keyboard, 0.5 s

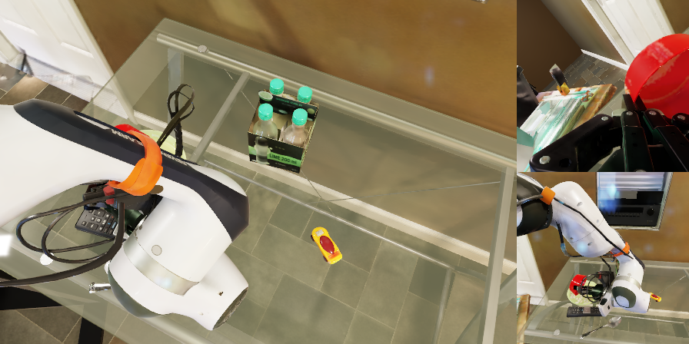R -279 527 272, -71 16 68, 63 57 52, 4. Camera 633, 0 89 45, 100 0 0

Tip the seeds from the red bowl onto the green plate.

> d1 w1 x4
